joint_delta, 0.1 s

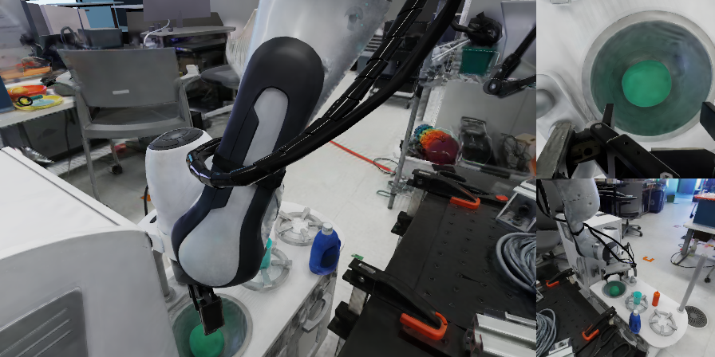R joints 14 74 3 -86 -11 160 -42, 595 191 57, 1 0 -100, -92 39 0, 82. Camera 274 401 558, 54 -67 -52, -78 -63 0

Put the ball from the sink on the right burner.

R501539500540501499498501
